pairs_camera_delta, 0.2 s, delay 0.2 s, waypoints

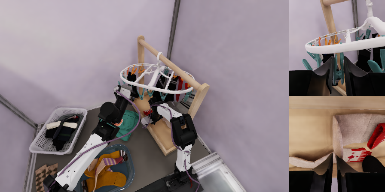R 100 181 995, -9 55 83, -58 -71 41, 4. L -73 -47 653, 32 -87 37, 94 33 -4, 17. Camera 916, 0 -68 -73

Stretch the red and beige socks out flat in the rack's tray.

R: position x=-5 y=+2 z=+6 rotation rx=+0.0 ry=-1.7 rz=+0.4 grip=-4 | L: position x=-1 y=+0 z=+0 rotation rx=-0.1 ry=+0.2 rz=+0.1 grip=-5
